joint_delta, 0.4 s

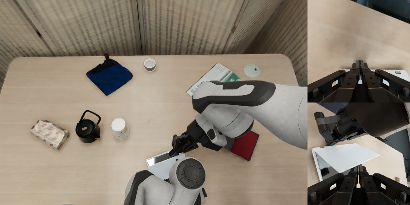R joints -55 16 62 -151 38 123 100, 283 -58 96, -47 64 -61, 0 69 72, 1. L joints 50 -20 -121 -156 -49 162 87, 205 -81 29, 7 0 -100, -37 93 -3, 1. Camera 121 -3 880, 42 2 -91, 2 -100 -2

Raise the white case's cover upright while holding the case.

R517447474491498420537499 L473502509497503499480499
